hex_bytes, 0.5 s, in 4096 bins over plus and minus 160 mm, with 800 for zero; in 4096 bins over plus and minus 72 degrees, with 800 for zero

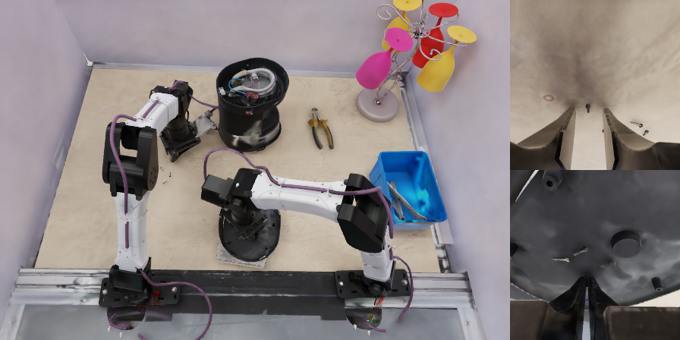R 35 897 271, 1 100 0, 74 -1 67, 4. L -210 941 541, 0 100 -1, 53 -1 -85, 25. Camera 956, 4 88 46, 100 -5 0

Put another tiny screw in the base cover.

805808806800800800FFF7FE7FB8087FC804803B73
